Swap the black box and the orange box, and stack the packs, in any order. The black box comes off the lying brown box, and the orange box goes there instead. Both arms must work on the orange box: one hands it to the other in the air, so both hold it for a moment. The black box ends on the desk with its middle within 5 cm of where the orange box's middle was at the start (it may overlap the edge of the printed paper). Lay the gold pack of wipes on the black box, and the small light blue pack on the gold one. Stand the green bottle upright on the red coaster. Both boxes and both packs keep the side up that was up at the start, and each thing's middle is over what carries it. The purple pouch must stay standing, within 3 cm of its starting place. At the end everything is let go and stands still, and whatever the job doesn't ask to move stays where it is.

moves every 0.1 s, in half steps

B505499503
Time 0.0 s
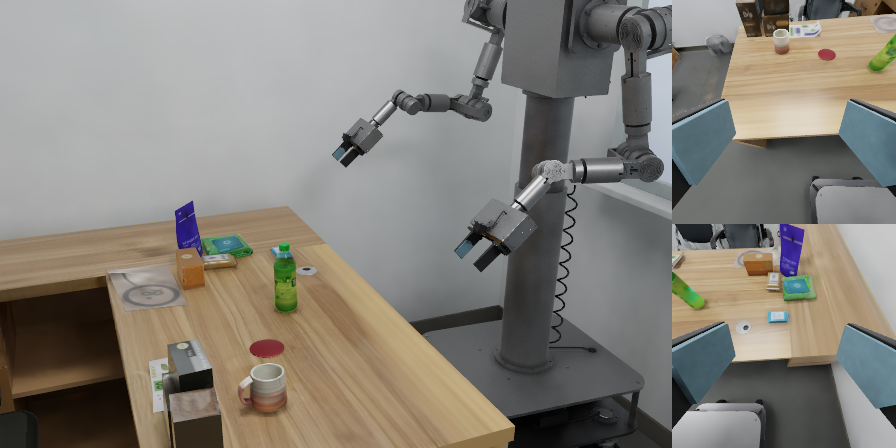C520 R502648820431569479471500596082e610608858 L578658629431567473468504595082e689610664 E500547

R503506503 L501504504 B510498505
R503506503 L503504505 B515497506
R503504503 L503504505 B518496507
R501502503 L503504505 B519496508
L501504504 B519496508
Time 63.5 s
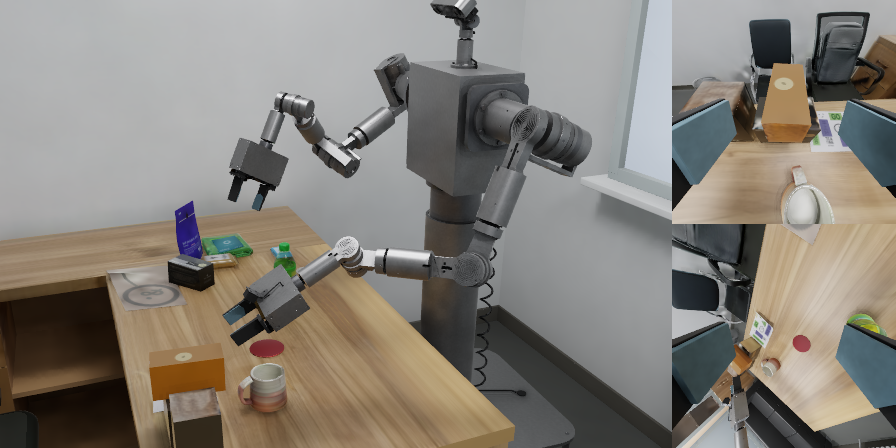C520 R439644689466587465560549563082e492621752 L448669569418550473468500595082e568641576 E500547

L537458517
L506492506
hold
hold
hold
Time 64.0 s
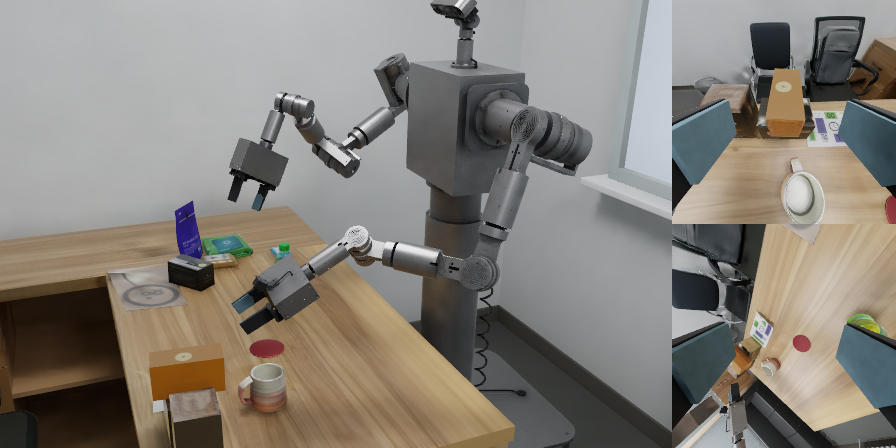C520 R439644689466587465560549564082e492621752 L451666570418550473469500595082e571641574 E500547

hold
hold
hold
hold
L499502508500504500500e502500501
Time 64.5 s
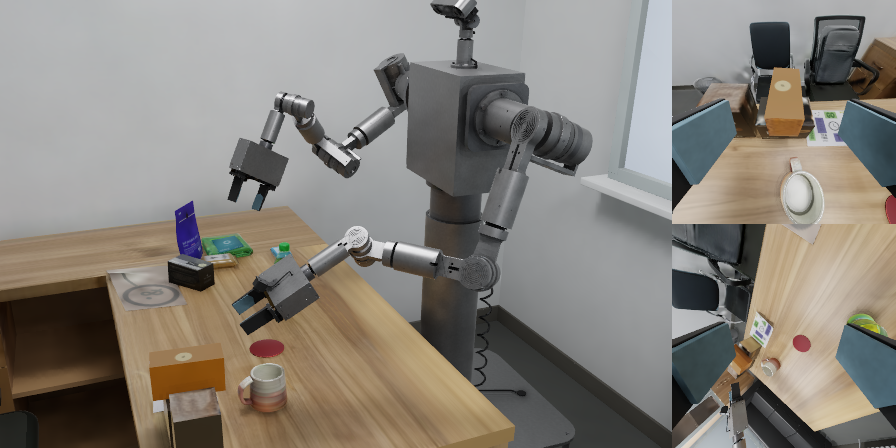C520 R439644689466587465560549564082e492621752 L451666571418550473469500595082e571642575 E500547

L495512528499510502500e504504508
L487526555497518501500e502510518
L487542582498526499500e502514526
L488552610497532501500e503516533
L492558633497538503500e505520540
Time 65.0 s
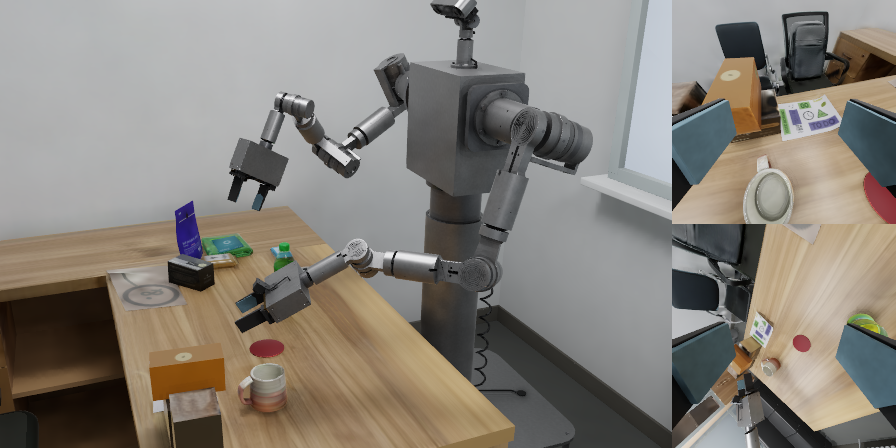C520 R439644689466587465560549564082e492621752 L448676591413548492491502600082e572645580 E500547

L500560652499544504500e508520545
L512560667501546504500e509520548
L526556678502548507500e510520552
L538550684504550508500e512520553
L551542683506548508500e512516553
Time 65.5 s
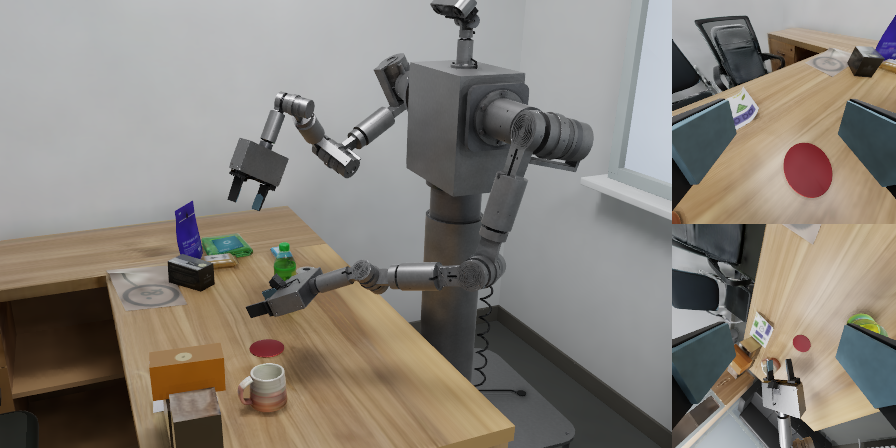C520 R439644689466587465560549564082e492621752 L454690638415542532536502593082e575650593 E500547

L562530676509546511500e512514551
L569522663509544511500e513512549
L570514647509538510500e510508544
L567504625511532510500e510506539
L559500600509526510500e509506535
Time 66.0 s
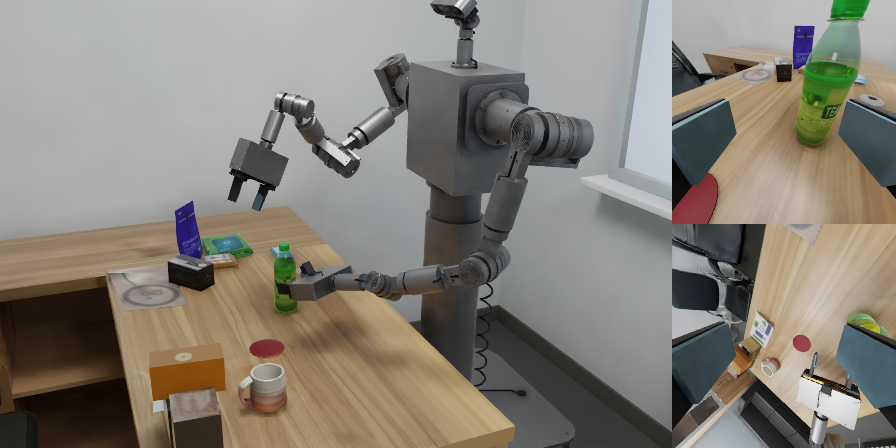C520 R439644689466587465560549564082e492621752 L471694677428529564566500575082e578653604 E500547

L545498573506520506500e506502525
L526498541503512503500e502500513
L510500514e501500504
hold
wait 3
L493502508
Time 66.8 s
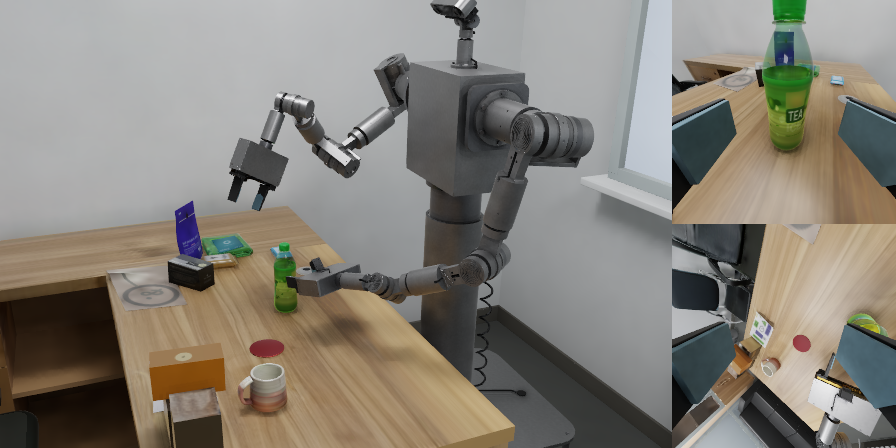C520 R439644689466587465560549564082e492621752 L476694685433526569572500569082e578653608 E500547

L485504518
L482504521
L480504521
L480504521
L481504523
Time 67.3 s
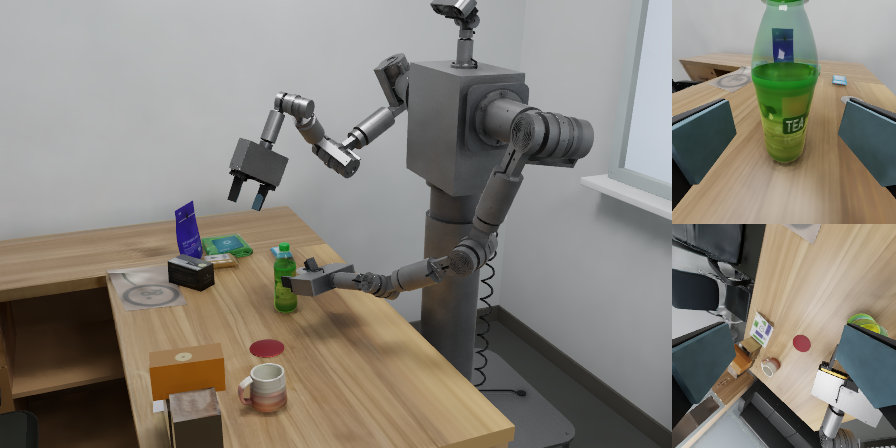C520 R439644689466587465560549564082e492621752 L472696690433526570572500569082e573650615 E500547

L481502523
L487500513
L487500513
L484506516
L480504521
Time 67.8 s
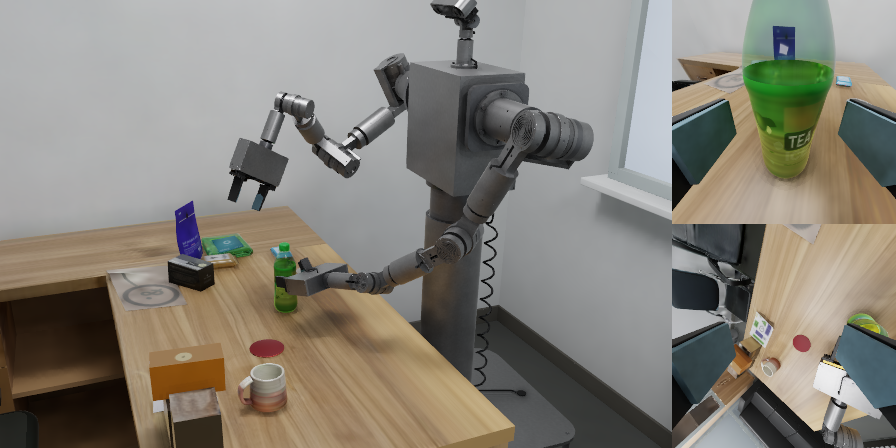C520 R439644689466587465560549564082e492621752 L467698694433526569571499570082e566646621 E500547

L480504521
L482506521
L478508520
L480510521
L490508511
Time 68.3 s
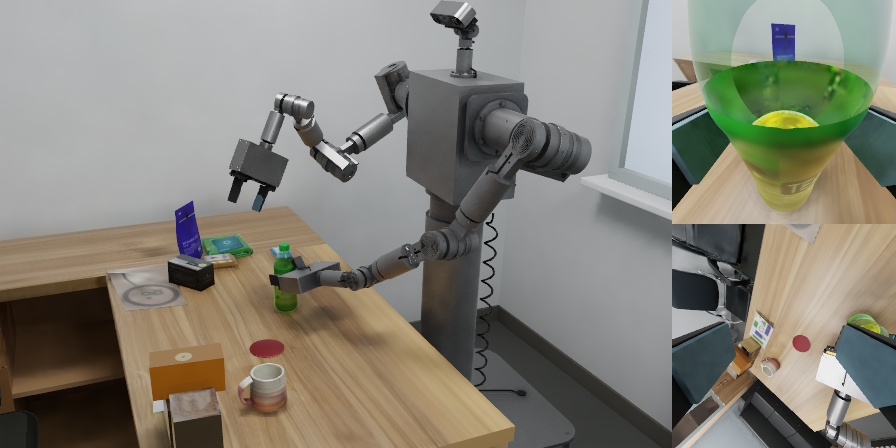C520 R439645689466587465560549564082e491624751 L463699699433526569572500570082e558645622 E500547

R500496500 L497504503502500501493
R502488501 L500502500500500500493
R502488501 L500502500500500500486
R500490500 L500500500500500500486
R500494500 L500502500500500500486
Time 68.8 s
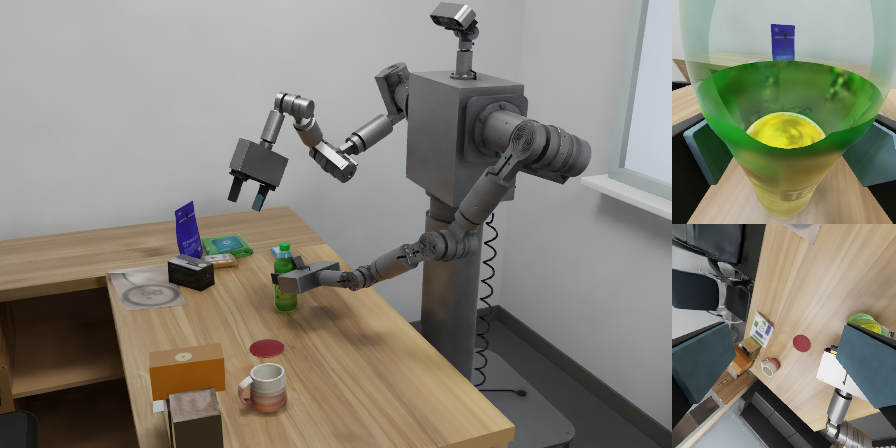C520 R439644689466587465560549564082e490624751 L462699700433526570572499570064e557646622 E500547

L500502500500500500486
L500502500500500500486
L500500500500500500493
L500502500500500500493
L500502500500500500493
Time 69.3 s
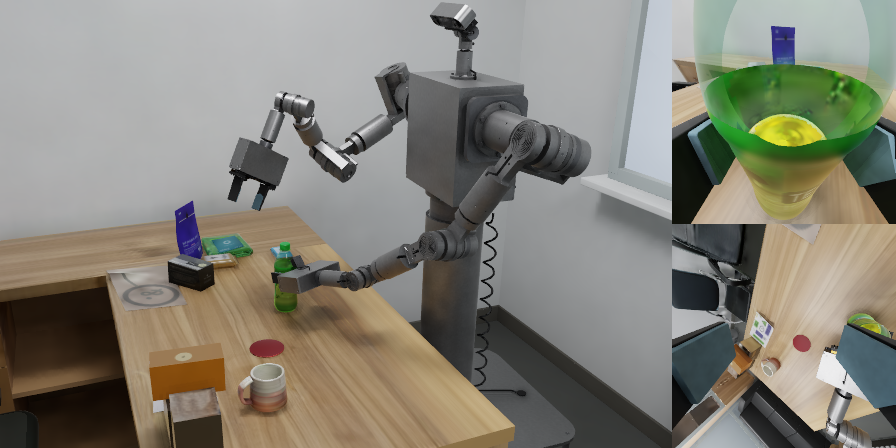C520 R439644689466587465560549563082e490623750 L462699700433525570572499570062e558646621 E500547

L499482496
L499462491
L495432466
L493410447
L495444465
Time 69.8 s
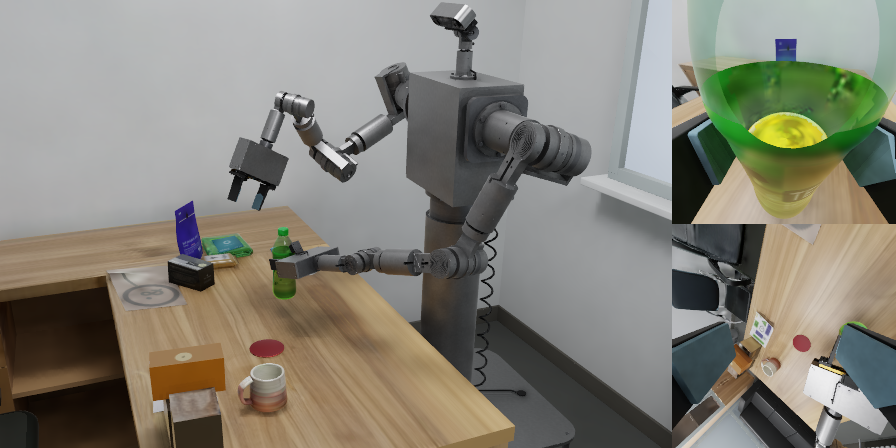C520 R439644689466587465560549563082e490623751 L462685693433526569572500569062e562651609 E500547

L499486491
hold
hold
hold
L493502483502496501490e507506498
L478506435504484499490e525518489
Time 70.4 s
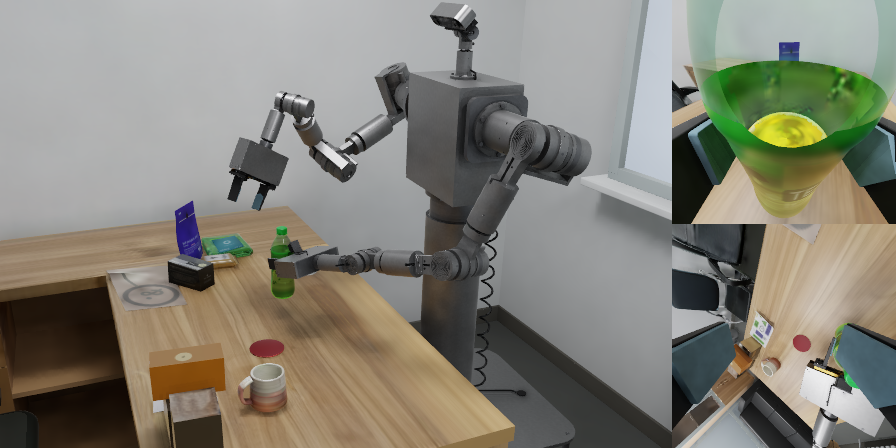C520 R439644689466587465560549563082e490623750 L460684689431525568570499572062e564652607 E500547

L463512373504470499490e545530480
L462522326503460499490e562536475
L471530306499458497490e566534474
L487530322496462499490e556528477
L498522381496476499490e539518486
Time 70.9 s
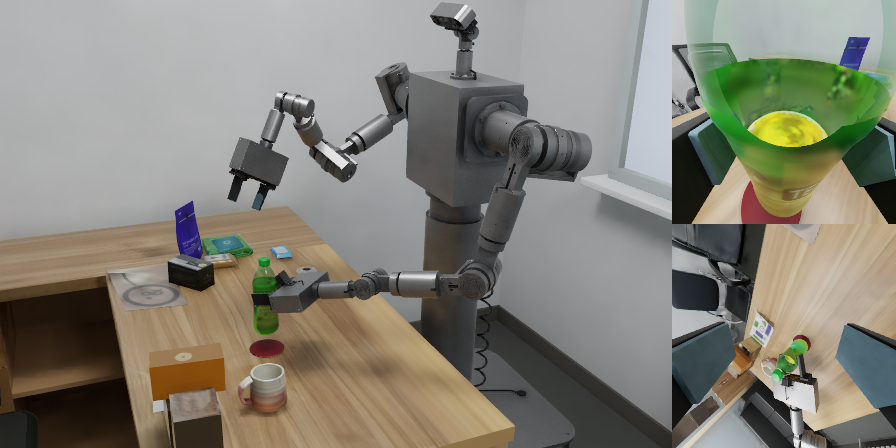C520 R439644689466587465560549563082e490623751 L453690646413526542543500590062e577659601 E500547

L503512454498492499490e515506493
L500502494
hold
hold
hold
L500512500
